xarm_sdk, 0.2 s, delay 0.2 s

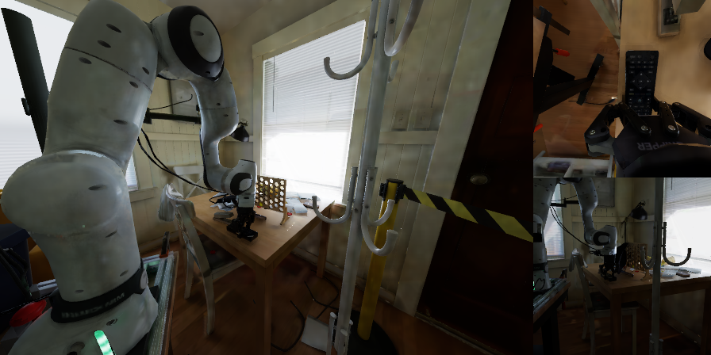R 366 261 23, -5 5 -100, 86 51 -2, 55. Camera 176 -372 439, 42 88 -22, 90 -43 2
arm.set_servo_cartesian([366.0, 260.6, 22.8, -178.9, -3.9, 120.4])
arm.set_gripper_position(533)

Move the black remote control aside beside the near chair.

arm.set_servo_cartesian([361.3, 262.7, 12.1, -179.9, -3.3, 115.9])
arm.set_gripper_position(143)
